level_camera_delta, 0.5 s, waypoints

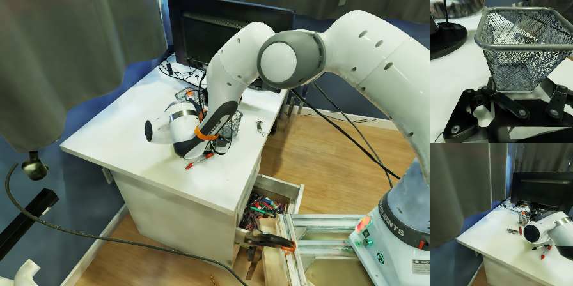R 28 696 773, 70 50 50, 59 -1 -81, 88. Camera 712, -1 69 72, 100 1 0

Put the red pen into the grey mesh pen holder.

R473474483501501501501
